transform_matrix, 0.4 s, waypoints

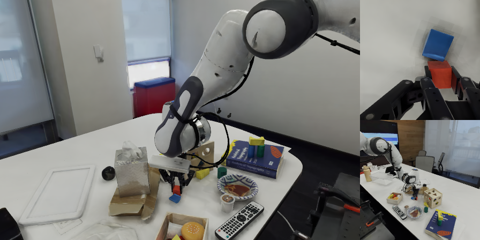R 653 -36 24, 0 0 -100, 94 34 0, 29. Camera 154 534 599, 60 -71 -36, -77 -64 -2
matrix: -0.343 0.939 -0.001 0.653 0.939 0.343 0.001 -0.036 0.002 -0.001 -1.000 0.024; gripper: 0.029

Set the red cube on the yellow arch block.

matrix: -0.353 0.936 -0.001 0.652 0.936 0.353 0.001 -0.039 0.001 -0.001 -1.000 0.053; gripper: 0.000
